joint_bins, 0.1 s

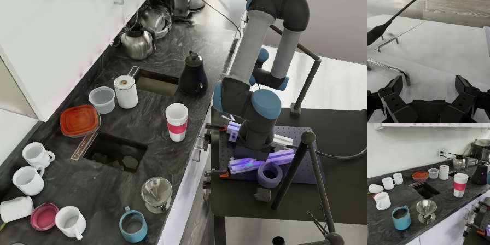R joints -277 -38 127 -199 -64 81, 175 -536 -139, 40 -35 -85, -3 92 -39, 85. Camera 62 809 1018, 20 -60 -78, -95 -32 0

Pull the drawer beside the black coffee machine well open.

128 129 128 127 128 128 255
